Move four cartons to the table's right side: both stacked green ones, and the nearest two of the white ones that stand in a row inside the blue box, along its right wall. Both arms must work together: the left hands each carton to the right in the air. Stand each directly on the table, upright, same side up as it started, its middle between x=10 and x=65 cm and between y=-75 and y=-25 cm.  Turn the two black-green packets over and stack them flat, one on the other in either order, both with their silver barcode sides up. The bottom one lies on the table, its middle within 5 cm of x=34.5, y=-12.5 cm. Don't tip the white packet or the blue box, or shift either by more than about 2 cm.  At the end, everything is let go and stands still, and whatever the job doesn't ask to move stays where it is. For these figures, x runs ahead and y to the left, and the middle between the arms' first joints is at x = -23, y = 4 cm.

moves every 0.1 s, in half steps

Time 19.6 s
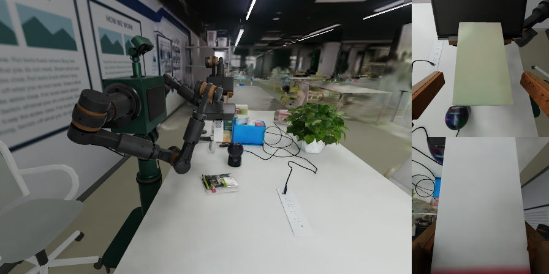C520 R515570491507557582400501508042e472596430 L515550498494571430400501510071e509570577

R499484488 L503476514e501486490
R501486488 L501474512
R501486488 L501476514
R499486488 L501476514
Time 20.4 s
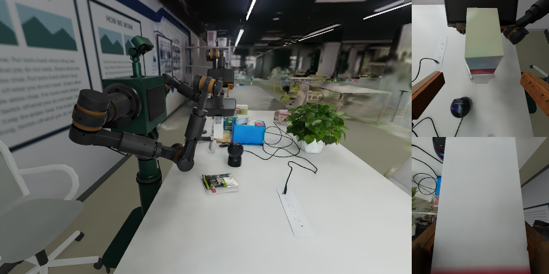C520 R514564486507557582400501508042e476593428 L516541503494571430400501510071e510563576

Re503500488 L498494498
hold
hold
hold
R514504495500506504500e499502494
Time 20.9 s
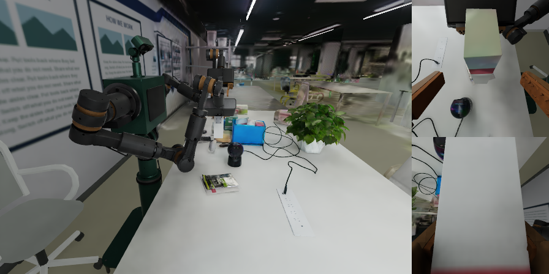C520 R515564485508557582400501509042e476593425 L516541503494571430400501510071e510563575

R550514477503522510500e498510480
R595534446506542517500e496520460
R635556406506562523500e490530443
R663576361507578527500e486534427
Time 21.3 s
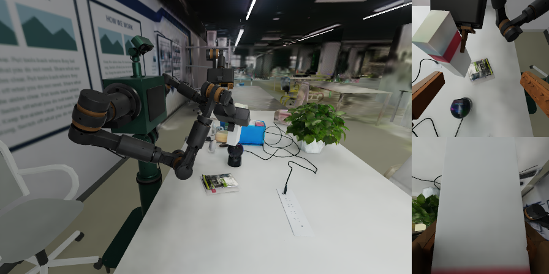C520 R538571471530556577411487544042e475597416 L516541503494571430400501510071e510563575

R674596313505590526500e479538414
R669614262502596522500e470540405
R644624214498600516500e462538399
R572576322497558508500e476522440
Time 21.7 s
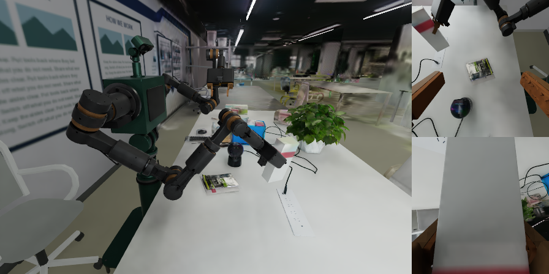C520 R570594422565562545461476589042e469604398 L516541503494571430400501510071e510563575

R547570308493554507500e472518439
R553588211488580503500e459522416
R523562297490552501500e468516441
R499548313488544499500e466512445
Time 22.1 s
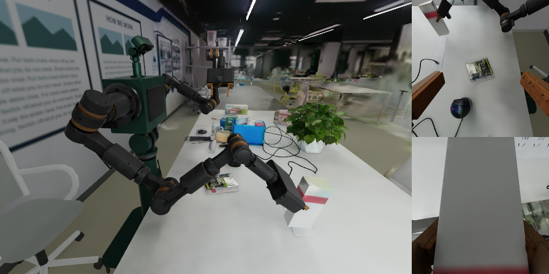C520 R577607381575565514498481598042e463608386 L516541503494571430400501510071e510563575

R487550240479562496500e456512428
R463546218474562497500e450510423
R455524279476546496500e457506438
R459512339481532496500e467502455
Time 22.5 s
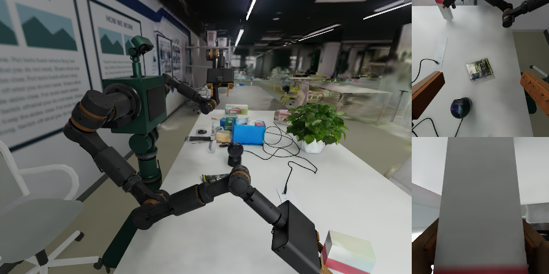C520 R571614327574559470539498592042e454610372 L516541503494571430400501510071e510563575

R472506406490516497500e479502474
R488504465496506500500e493500489
R497500494
hold
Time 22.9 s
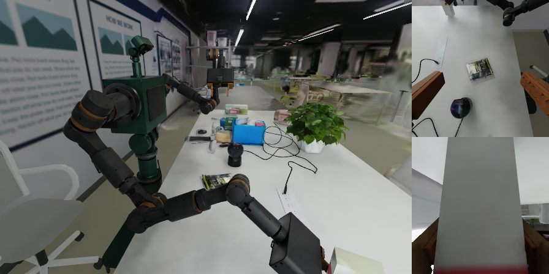C520 R569615319573558464544500590042e452610369 L516541503494571430400501510071e510563575

hold
hold
R500506500
R500510500
R500514500
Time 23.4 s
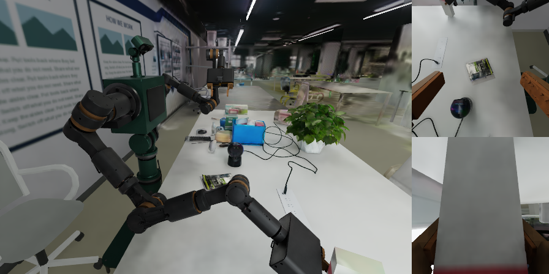C520 R569615319573557464544500590042e451610369 L516541503494571430400501510071e510563575

R500518500
R500518500
R500514500
R500508500500500500530
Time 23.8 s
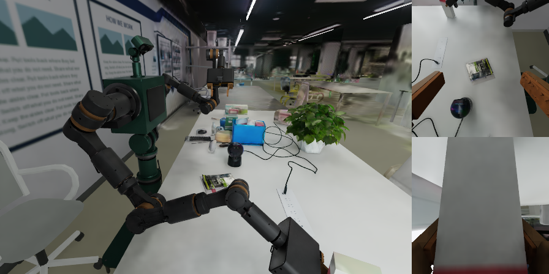C520 R569618318573557464544501590046e451611369 L516541503494571430400501510071e510563575

R500502500500500500530
R500500500500500500521
R500500500500500500510
hold
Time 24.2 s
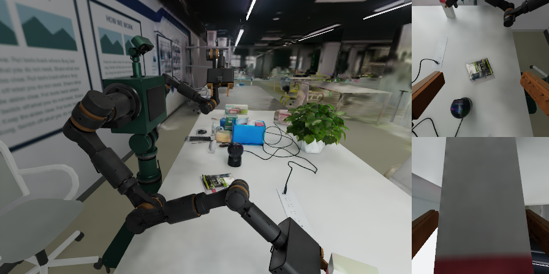C520 R569618318573557464544501590071e450611369 L516541503494571430400501510071e510563575

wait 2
R496498502
R492496503
R486490505
R483488508
R483486510
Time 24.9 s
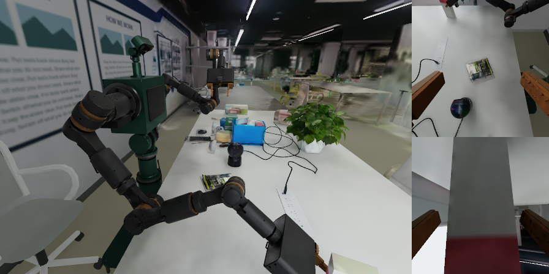C520 R566616320573557464544501590071e449612370 L516541503494571430400501510071e510563575

R483486510
R483486508
R481486508
R481486510
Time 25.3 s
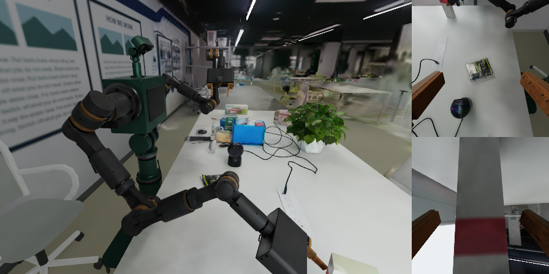C520 R562613322573557464544501590071e447613370 L516541503494571430400501510071e510563575

R481484510
R479484510
R479484510
R488490505
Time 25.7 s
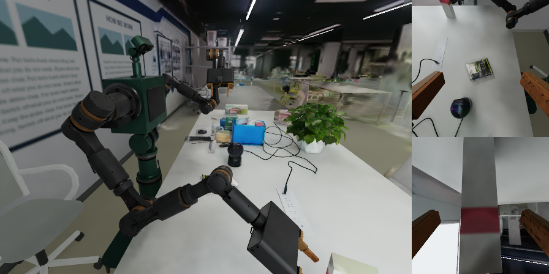C520 R558610324573557464544501590071e445614370 L516541503494571430400501510071e510563575

R498496500
hold
hold
L515508509500494502500e501506508
L558528534505474506500e503520526
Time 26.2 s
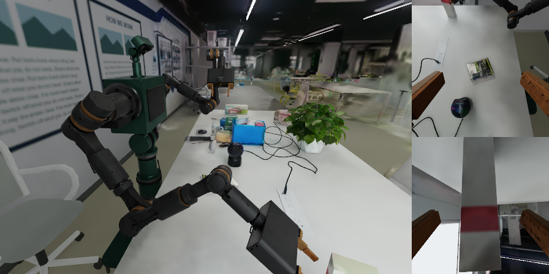C520 R558610324574557464544501590071e445614370 L519542505496571430400500505071e510564577

L606554574509450511500e503536548
L641578618512428515500e501550570
L655598661516412518500e497558587
L649610700518404520500e490560598
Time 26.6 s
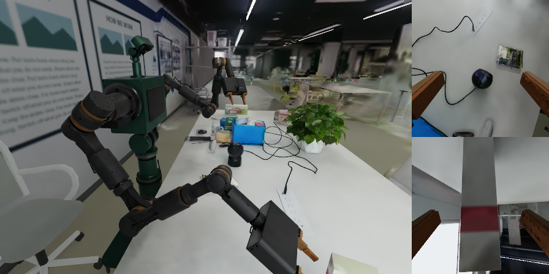C520 R558610324574557464544501590071e445614370 L545556527520578440410492458071e510572589

L628610730520400518500e482560602
L595602744520402514500e476556601
L559586737519408510500e471548593
L530568710517422508500e472536581
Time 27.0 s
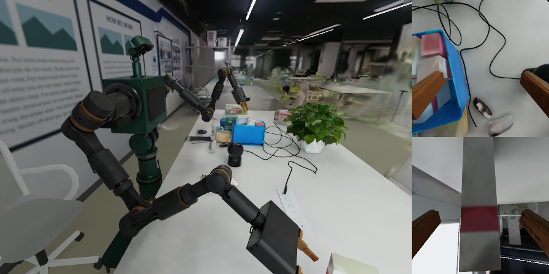C520 R558610324574557464544501590071e445614370 L568578582544588481469495405071e506584611

L511546662515442505500e476524561
L502524598508466503500e486514536
L500510536502488502500e495504515
L499502506
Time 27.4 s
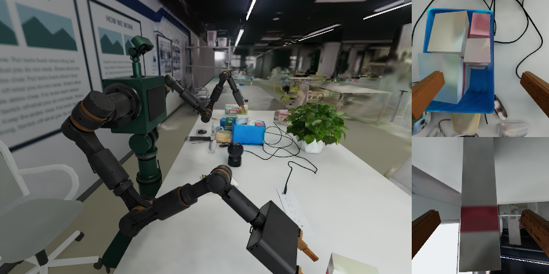C520 R558610324574557464544501590071e445614370 L569583599545589495490500401071e503587618

hold
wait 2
L504502500500500502500e502498498
L512506501503500506500e508490495
L520510500503500512500e513478493
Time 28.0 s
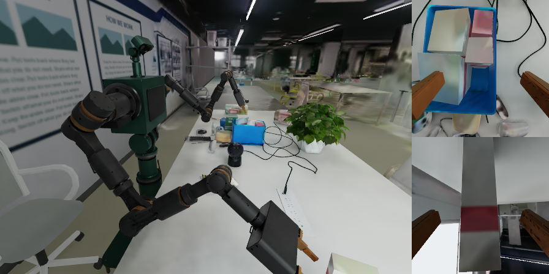C520 R558610324574557464544501590071e445614370 L570584600543590496490500400071e503586618

L528512499504500518500e521468488
L532514499504500522500e524458483
L530514499504502524500e524454483
L526514499502502524500e524450483
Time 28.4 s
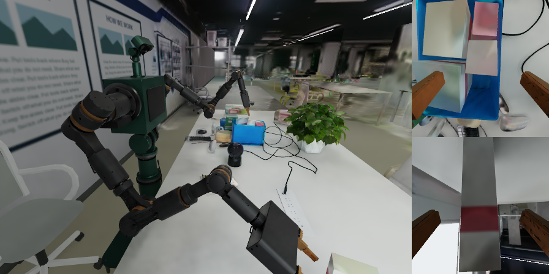C520 R558610324574557464544501590071e445614370 L576588600526596499490502401071e508577615

L522514500503502526500e522448482
L516514500503502526500e522448482
L510510501500502522500e518452484
L506508499500502518500e513460487
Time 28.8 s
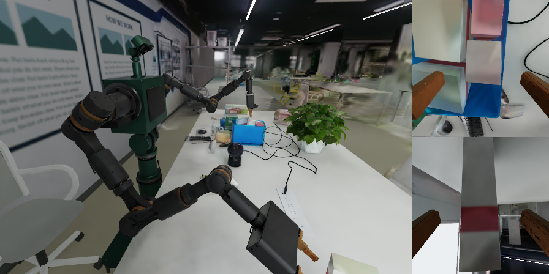C520 R558610324574557464544501590071e445614370 L579591600509600500488501401071e512567611

L502506500499502514500e509470491
L500502500501502508500e506482495
Le502492498
hold
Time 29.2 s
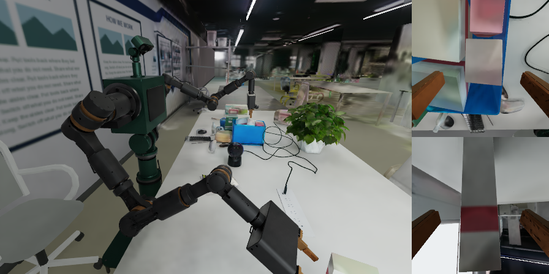C520 R558610324574557464544501590071e445614370 L579592600504600500487501401071e514564610

hold
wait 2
L502506498500500500494
L502512498500500500494
L504520498500498500488
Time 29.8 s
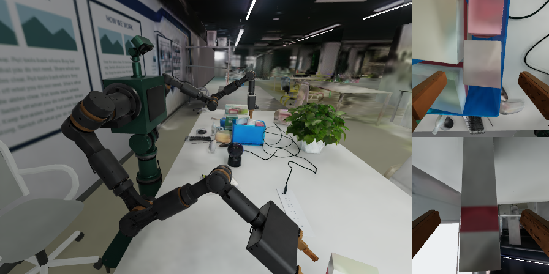C520 R558610324574557464544501590071e445614370 L580593600504600500487501401065e513564610

L504524498500498500490
L504526498500500500494
L504526498
L500524498500500502494
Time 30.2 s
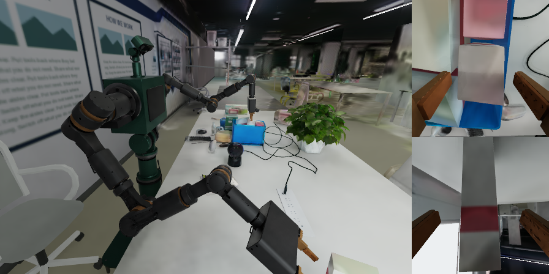C520 R558610324574557464544501590071e445614370 L581598599504600500487501401058e513567610

L500522498500500502494
L500512496
L500506496
L500504496
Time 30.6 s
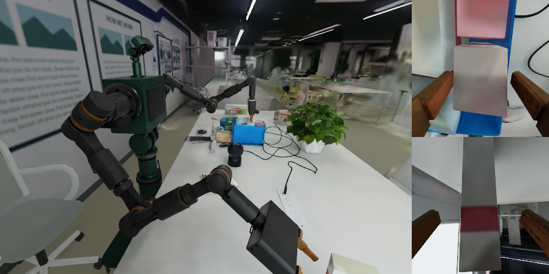C520 R558610324574557464544501590071e445614370 L581601599503600500487501401053e512568610

L500506496
L500512498
L500516498
L498510500500500500494
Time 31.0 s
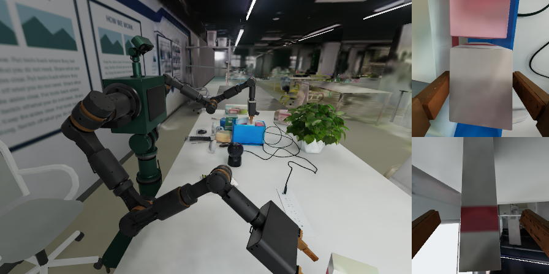C520 R558610324574557464544501590071e445614370 L581603598503600500487501401053e512569609

L498504500500500500494
L500500500500500500487
L500500500500500500487
L500500500500498500487
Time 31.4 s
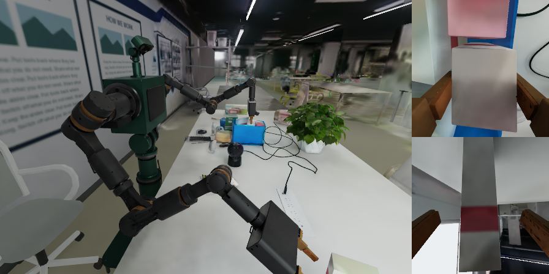C520 R558610324574557464544501590071e445614370 L581603598503600500487501401046e512570609

L500500500500498500487
L500500500500500500494
L500500500500500500494
L500494500500500500494
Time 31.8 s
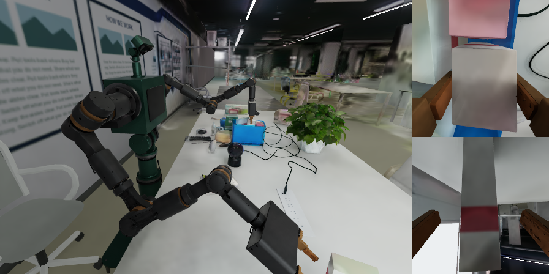C520 R558610324574557464544501590071e445614370 L581603598503600500487501401045e512569609

L500490500500500500504
L500480500
L500474498
L502472498
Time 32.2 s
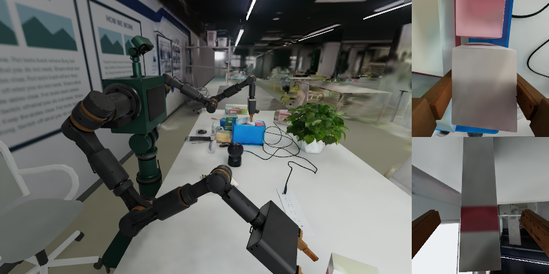C520 R558610324574557464544501590071e445614370 L581599598503600500487501401045e513567609

L500472498
L498470500500500498500
L498472500
L496474498500500496500
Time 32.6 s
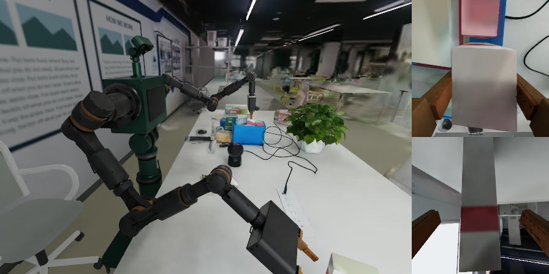C520 R558610324574557464544501590071e445614370 L580594598504600501487501401045e513565609

L494474499499500494500
L494474501497500494500
L492474501498500496500
L492474499499500494500
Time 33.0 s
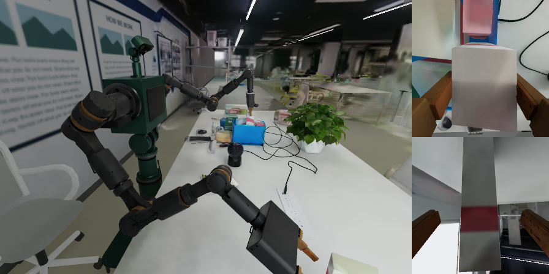C520 R558610324574557464544501590071e445614370 L578589598507600499487500401045e513565609

L492474499499500494500
L492474501499500494500
L492474501
L492474501500500496500
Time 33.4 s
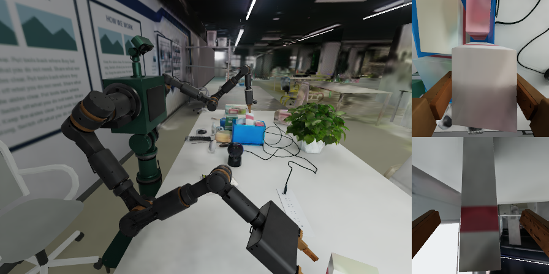C520 R558610324574557464544501590071e445614370 L576583598511599499487501401045e513565609

L494474501499500494500
L494474499499500494500
L492474499499498494500
L492474501499498494500
